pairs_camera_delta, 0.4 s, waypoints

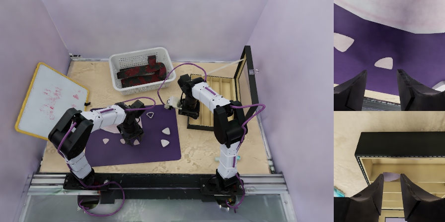R 142 21 1050, -3 50 87, 10 -86 50, 26. L -157 149 1015, -3 48 88, 83 -48 29, 44. Camera 990, 4 -49 -87

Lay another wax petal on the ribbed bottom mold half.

R: position x=+1 y=+16 z=+23 rotation rx=-0.2 ry=+0.2 rz=+0.1 grip=-6 | L: position x=+0 y=+3 z=+5 rotation rx=-0.7 ry=+0.2 rz=+0.4 grip=+1
